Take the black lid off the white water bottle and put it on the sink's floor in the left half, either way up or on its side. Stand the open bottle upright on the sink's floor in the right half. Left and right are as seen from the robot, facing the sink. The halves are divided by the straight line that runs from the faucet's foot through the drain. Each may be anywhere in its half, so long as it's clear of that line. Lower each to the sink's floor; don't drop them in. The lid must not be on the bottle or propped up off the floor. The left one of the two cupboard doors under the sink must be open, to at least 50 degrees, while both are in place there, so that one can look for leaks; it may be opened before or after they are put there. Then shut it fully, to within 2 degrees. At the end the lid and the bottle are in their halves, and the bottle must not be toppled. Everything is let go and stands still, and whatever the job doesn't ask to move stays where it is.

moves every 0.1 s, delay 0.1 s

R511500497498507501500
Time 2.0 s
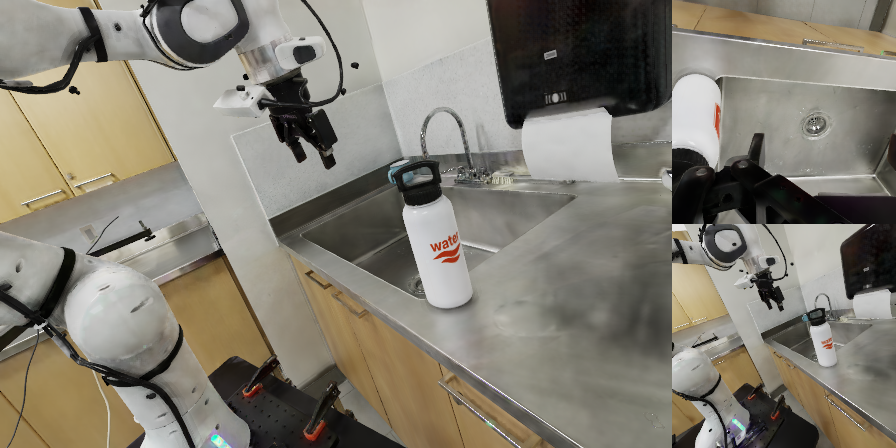C518 R482524408501596528439478577088e378465326

R521500494496514502500
R532500491494521503500
R541499489493524503500
R546499488492526504500
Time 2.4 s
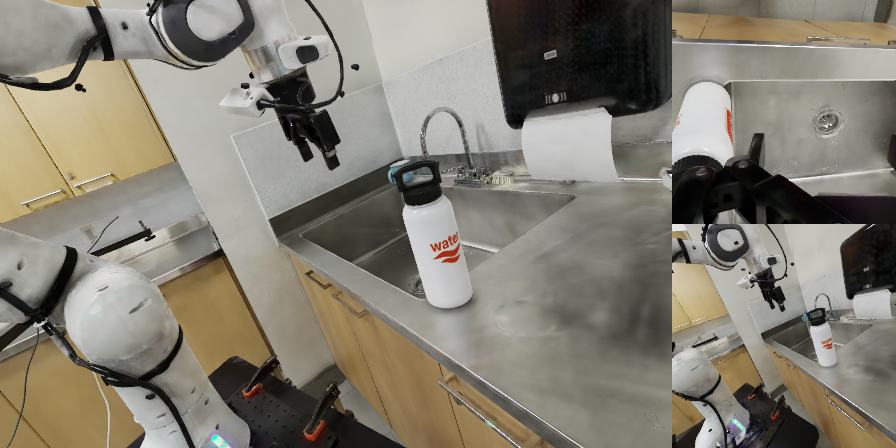C518 R487525406502597526453478585088e381463329

R547498489491526504500
R547498489490526504500
R546497490490527504500
R545497489490527504500
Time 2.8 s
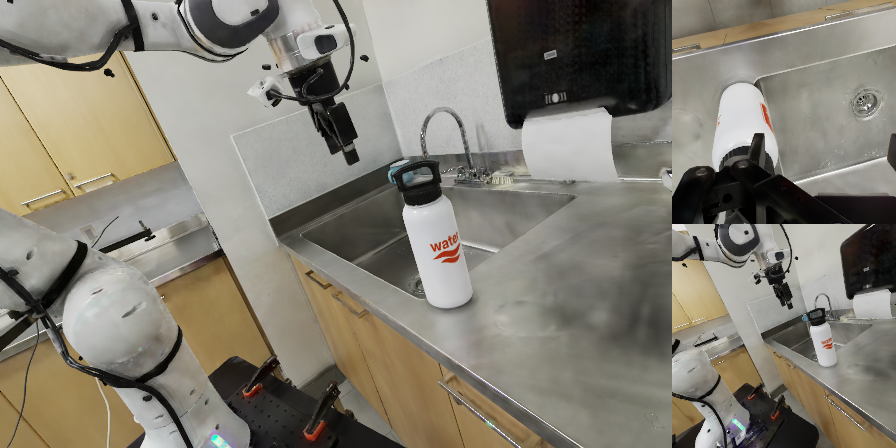C518 R499525403504598518477483596088e387459338

R544497488490527505500
R542497487490526506500
R541497487490526506500
R538500488490526506500
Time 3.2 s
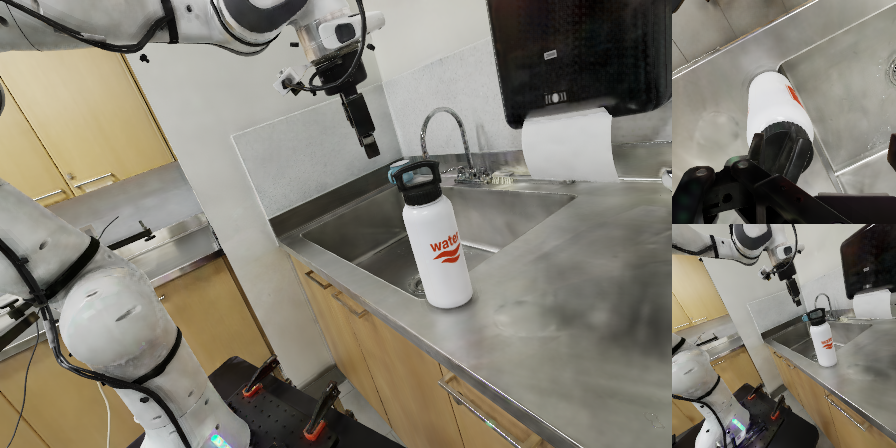C518 R510526400504599511503489599088e396457346

R536503489490527506500
R531510491492522505500
R526514492493516504500
R520513493495511503500
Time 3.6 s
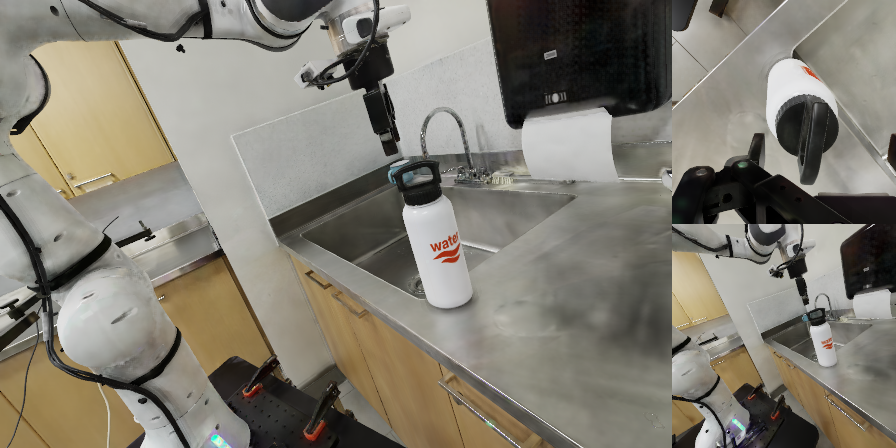C518 R519530398501600504526496597088e405457353

R513512494496507502500
R509510495497505501500
R507508496498503500500
R507507497
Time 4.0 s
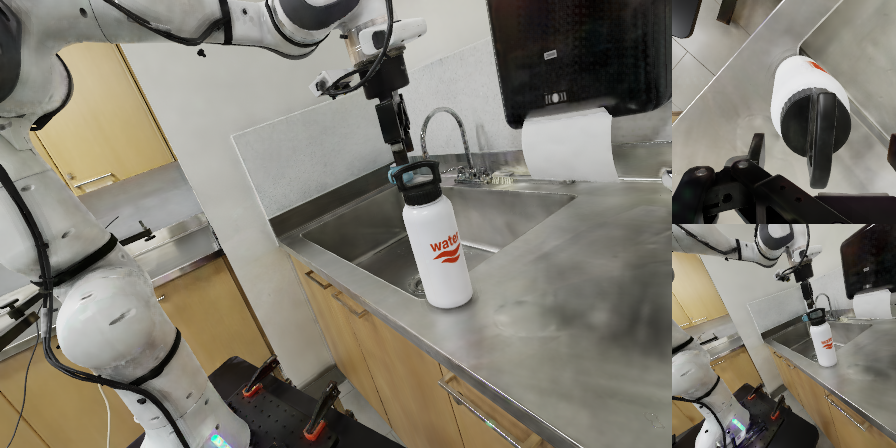C518 R521534398498600501530499595088e409457356

R506507497
R505508497
R504509497
R504509496
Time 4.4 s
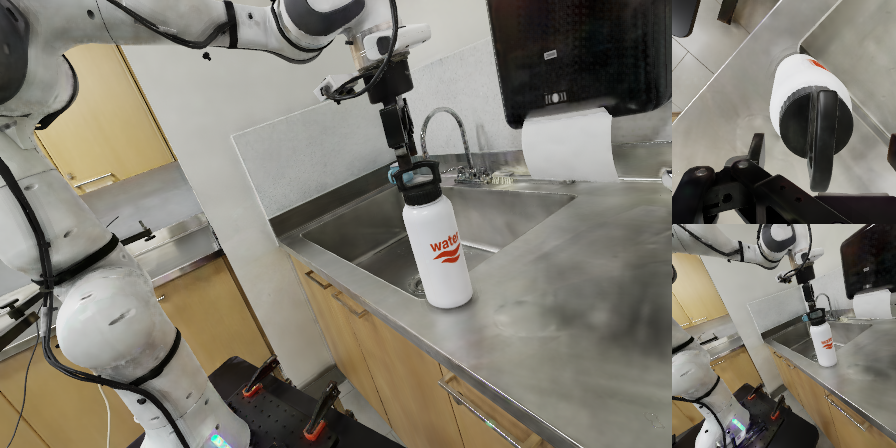C518 R522537398498600501530500595088e410457356

R503506496
R503503496
R502501497
R502500497
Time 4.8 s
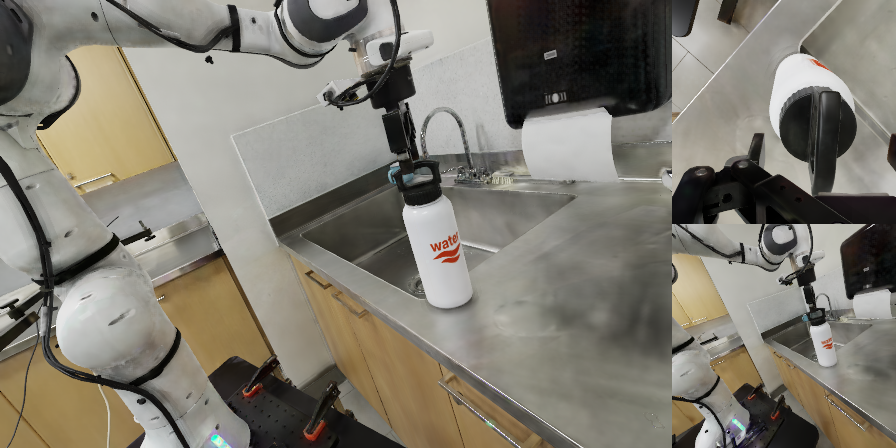C518 R523538397499600501531500595088e410458357

R502500497
R502500497
R502500497
R501500498
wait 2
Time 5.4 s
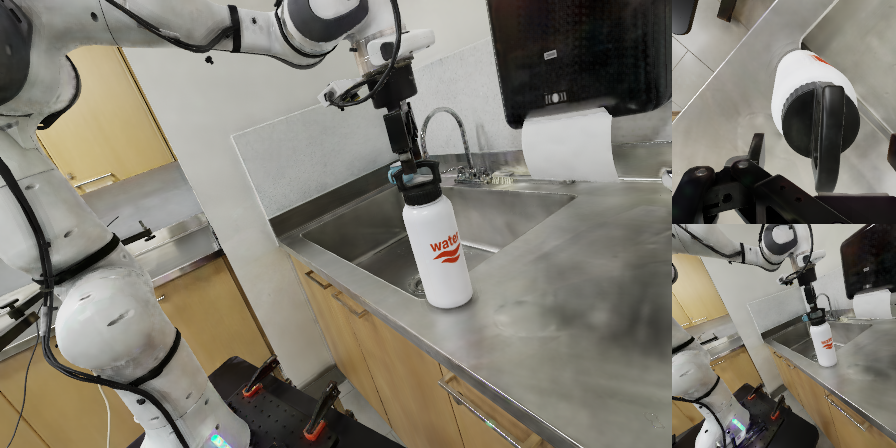C518 R523538397499600500532500595088e410457357

hold
hold
hold
hold
R500503500500499500460
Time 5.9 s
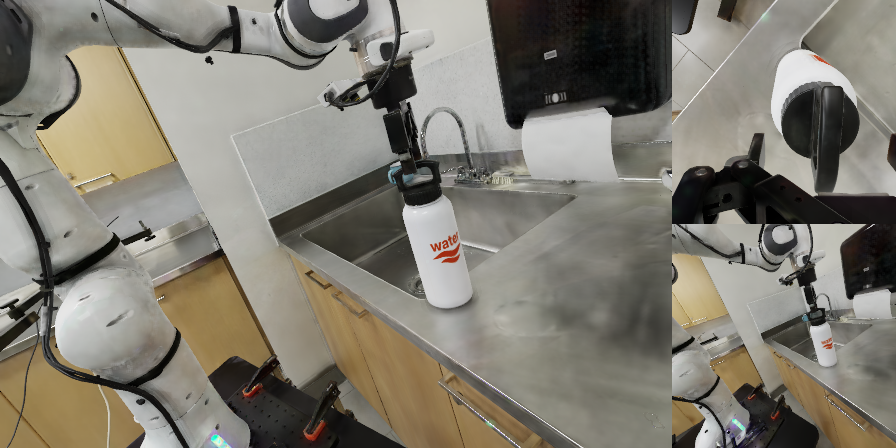C518 R523538397499600500532500595088e410457357

R501506502500498500460
R501506502500498500460
R501504501500498500460
R501502501500498500460
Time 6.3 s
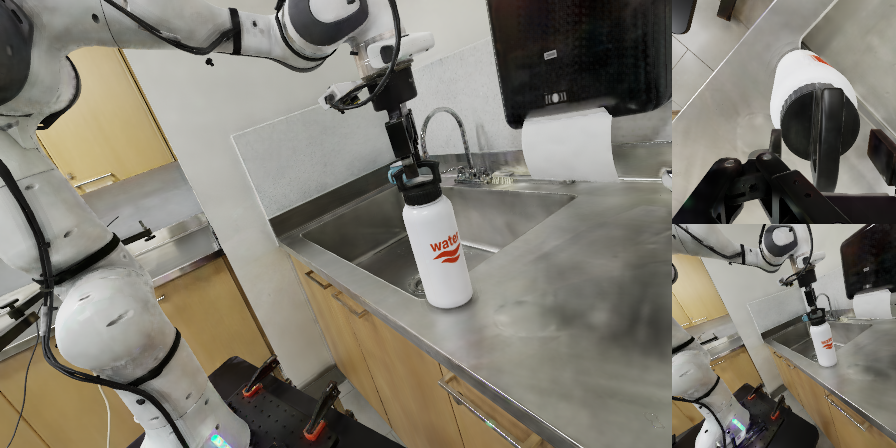C518 R523540397500600500531500595055e410457357

R501501500500498500460
R501501500500499500460
R501501500500499501466
R501501500500499501476
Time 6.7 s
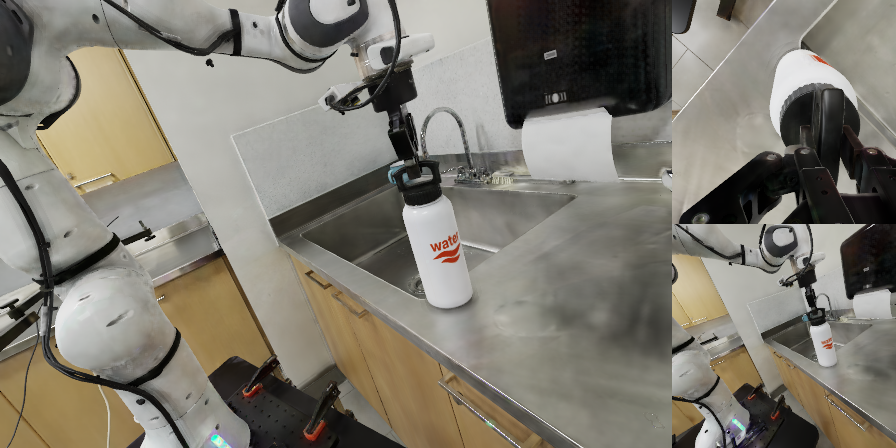C518 R524540397500600500531500595017e410457357

R500501500500499501483
R500501500500499501484
R500501500500499501484
hold
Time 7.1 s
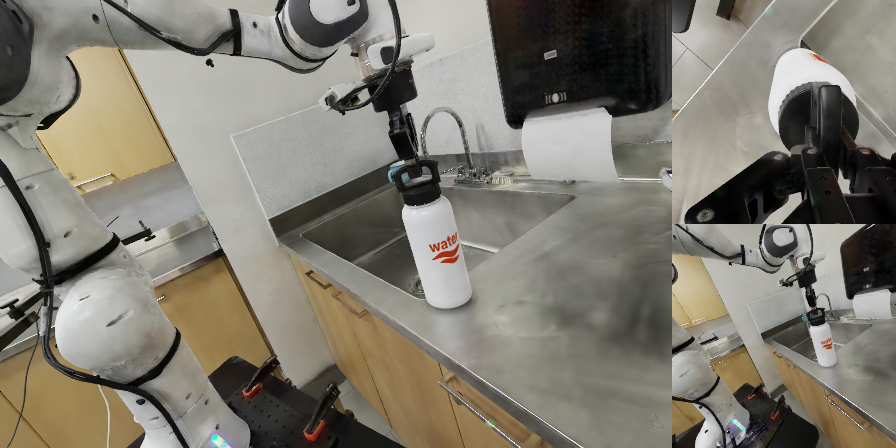C518 R524540397500600500531500595016e410457357

hold
hold
hold
R500491500
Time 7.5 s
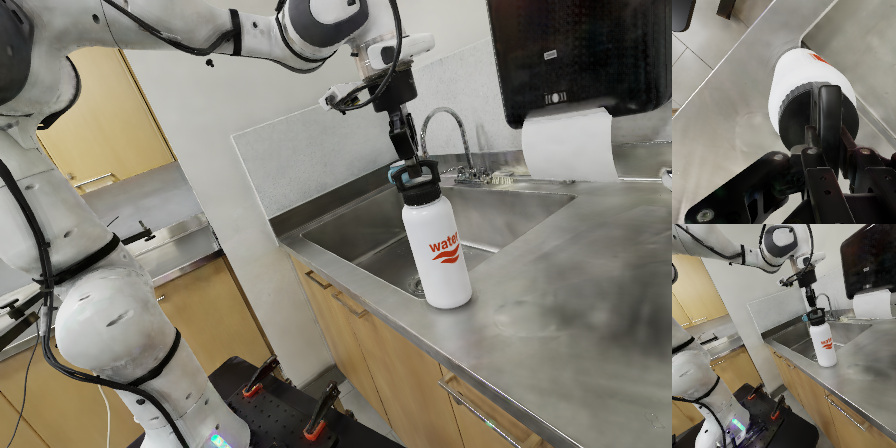C518 R524540397500600500530500595016e410458357

R500481500
R500467500
R500455500
R500462501
R500473501
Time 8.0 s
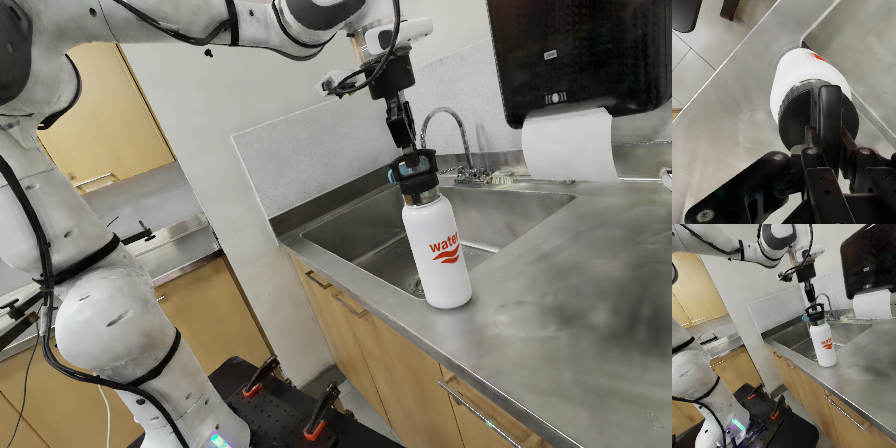C518 R524532397499600500530501595016e410458357

R499485501
R498491501
R498493501
R498493501
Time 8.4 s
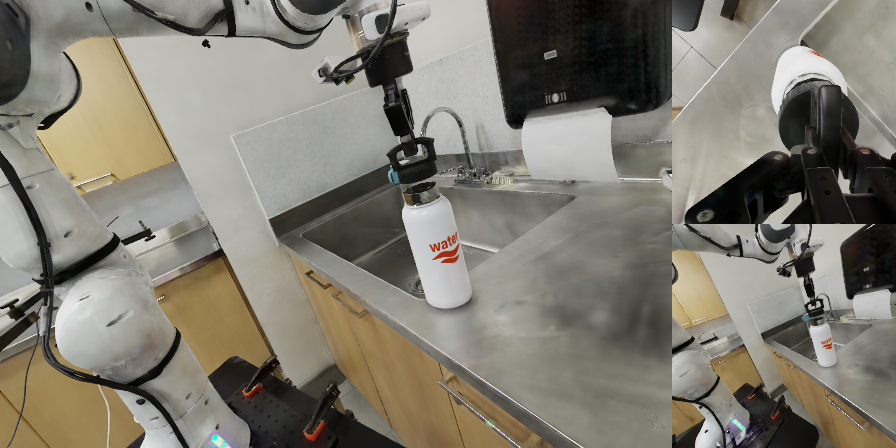C518 R524529397499600500530501595016e410458357

R499493501
R499495502
R499497502
R498499502
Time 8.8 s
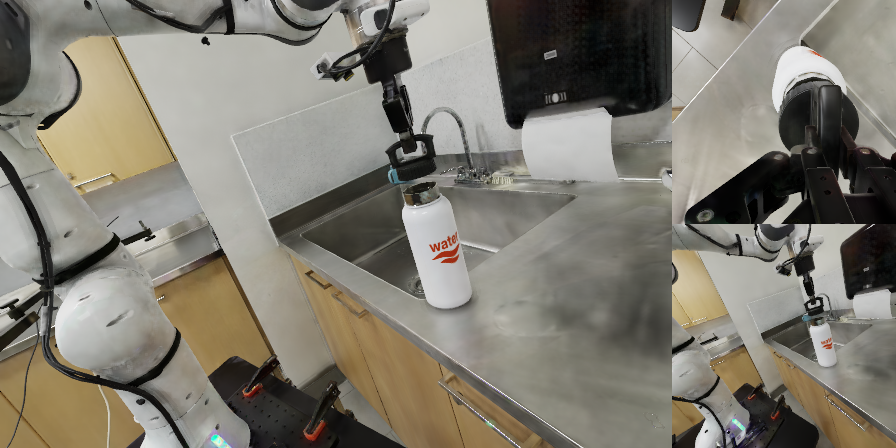C518 R524528397499600500530501595016e410458357

R498500502
R498500501
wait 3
R495499515501498500490
R491499529500495500490
R489499535500494500490
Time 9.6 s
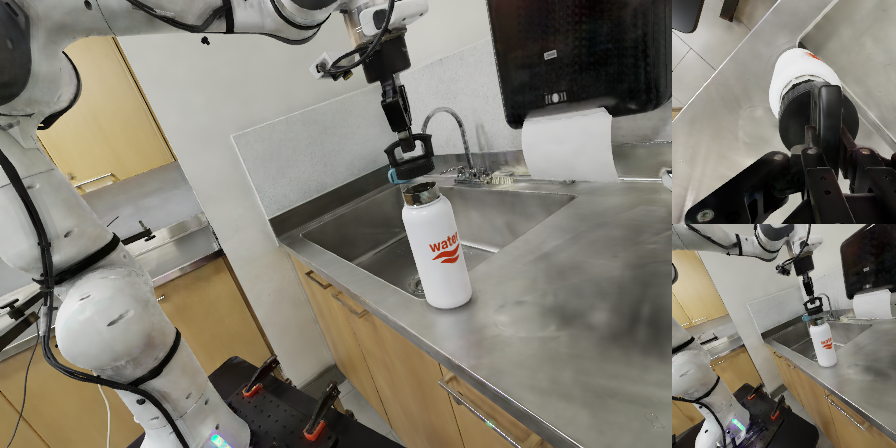C518 R523528400499600501529500596016e410458357

R488501541500493499490
R488504543500493499490
R489507542499493499490
R491514542499493499490
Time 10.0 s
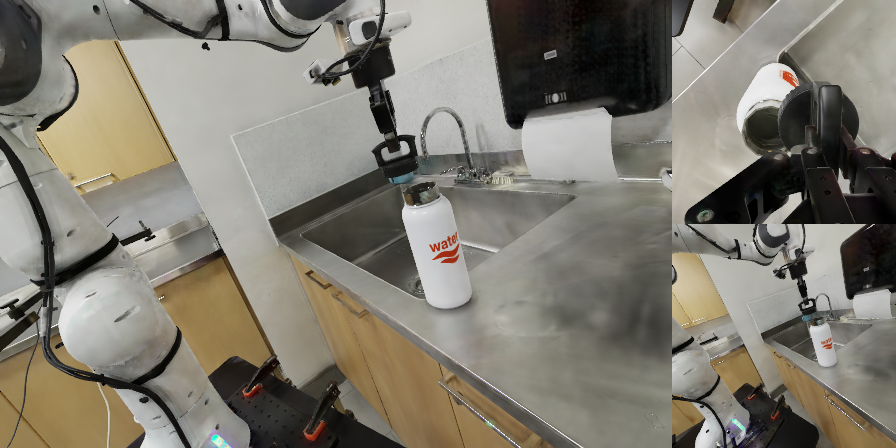C518 R518528413499600501520500598016e410458359

R493522542499493499490
R496526540500494499490
R498533538500494499490
R498538536501494499490
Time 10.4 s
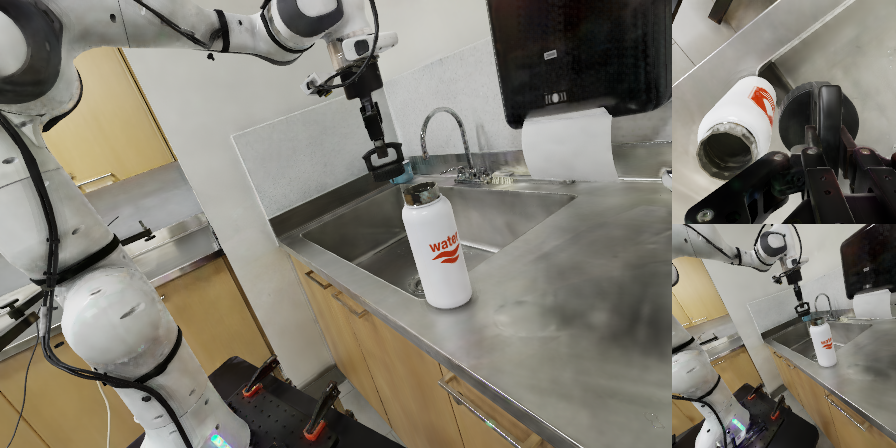C518 R513533424498600500512501599016e412458362

R497539534501493498490
R497540533501493498490
R496540533501492498490
R496539532501492498490
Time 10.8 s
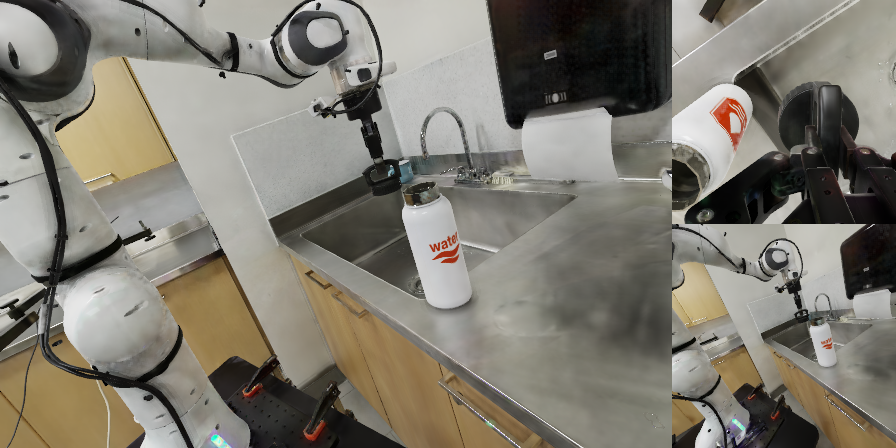C518 R511543434498600499506501600016e414459366

R496540532501491498490
R495540533501491499490
R495540532501491499490
R496540533501491499490
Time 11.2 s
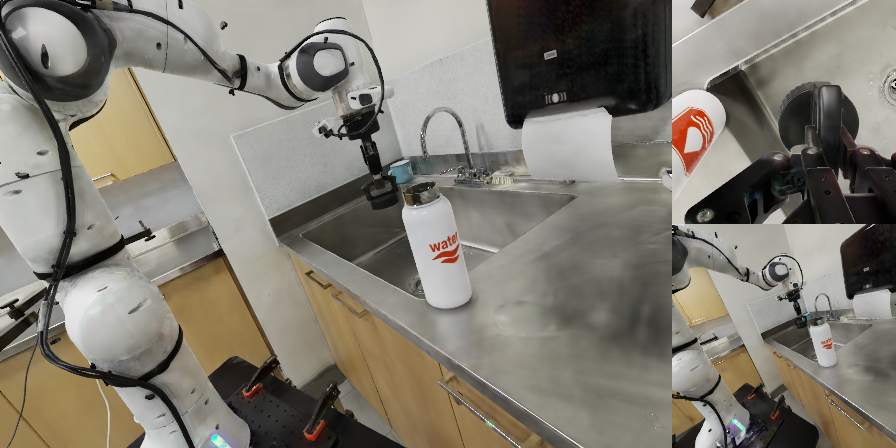C518 R508553444498600499498501600016e417460371

R496540533501491498490
R496540533501491498490
R495540533502491499490
R495541533502490499490
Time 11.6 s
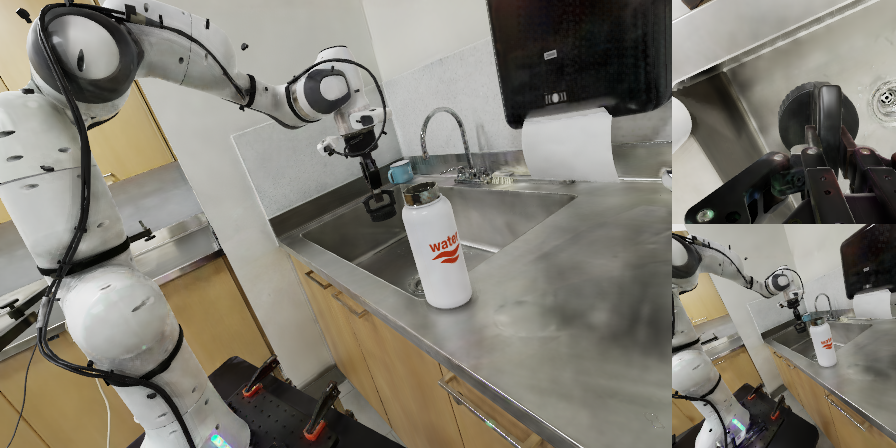C518 R505564453498600499491501600016e420463376

R496540532502490499490
R496540533501490499490
R496540535501491499490
R497538535501491499490
